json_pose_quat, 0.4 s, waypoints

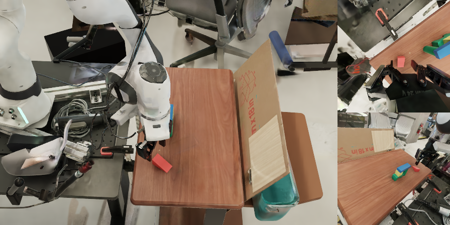R 447 -148 64, -2 0 -100, 54 84 -1, 66. Camera 546 -842 1080, -5 64 -76, 100 8 0
{"arm": {"position": [0.447, -0.148, 0.064], "rotation": [0.008, -0.284, -0.959, 0.000], "gripper": 0.066}}

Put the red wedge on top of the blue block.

{"arm": {"position": [0.460, -0.154, 0.055], "rotation": [0.001, -0.266, -0.964, 0.001]}}
